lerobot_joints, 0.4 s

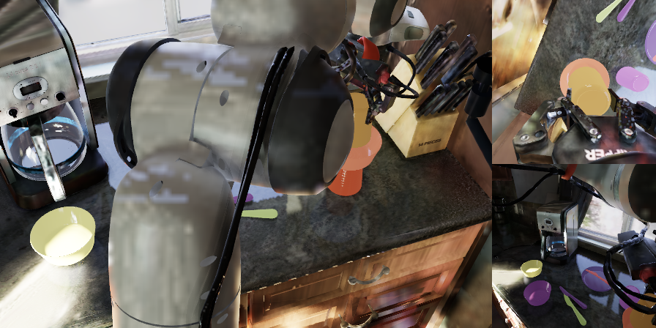R joints -26 16 -18 -97 6 113 14, 477 -427 206, -1 1 -100, 87 50 0, 63. Camera -201 -12 860, 67 -20 -72, -29 -96 0
{"j1.pos": -26.3, "j2.pos": 16.2, "j3.pos": -17.8, "j4.pos": -97.2, "j5.pos": 6.0, "j6.pos": 112.9, "j7.pos": 13.7, "grip.pos": 71}

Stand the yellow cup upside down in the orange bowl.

{"j1.pos": -26.6, "j2.pos": 18.3, "j3.pos": -17.5, "j4.pos": -99.0, "j5.pos": 6.7, "j6.pos": 117.3, "j7.pos": 13.2, "grip.pos": 26}
